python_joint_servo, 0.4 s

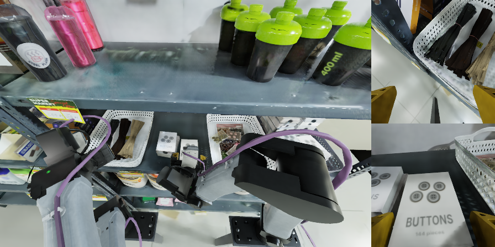R joints 71 105 35 15 65 53, 242 21 46, 94 -5 -35, -7 -100 -2, 90. L joints 39 35 32 -45 0 0, 163 366 136, 51 43 -75, 64 -77 0, 93. Camera -57 27 584, 67 2 -74, 4 -100 0
right.servo_j([1.241, 1.833, 0.620, 0.268, 1.128, 0.924])
right.gripper.move(0.090)
left.servo_j([0.687, 0.619, 0.558, -0.783, -0.007, -0.004])
left.gripper.move(0.093)

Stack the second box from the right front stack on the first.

right.servo_j([1.277, 1.688, 0.583, 0.243, 1.175, 0.918])
right.gripper.move(0.091)
